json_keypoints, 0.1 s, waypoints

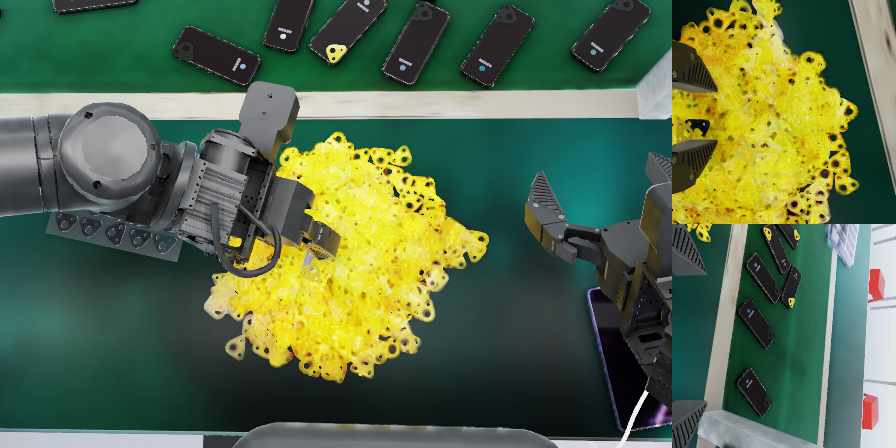R 372 -225 139, 80 14 -58, 18 -98 0, 108. L 304 82 42, -5 -14 -99, -27 -95 15, 46. Camera 153 3 870, 20 5 -98, 1 -100 -4
{"right": {"points": [276.5, -242.0, 209.4, 361.0, -161.9, 139.2, 383.8, -287.7, 139.4]}, "left": {"points": [310.6, 99.1, 160.3, 295.5, 51.0, 46.6, 313.1, 113.7, 36.8]}}

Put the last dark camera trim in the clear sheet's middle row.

{"left": {"points": [287.3, 85.9, 162.7, 281.5, 42.9, 47.0, 297.5, 99.3, 40.3]}}
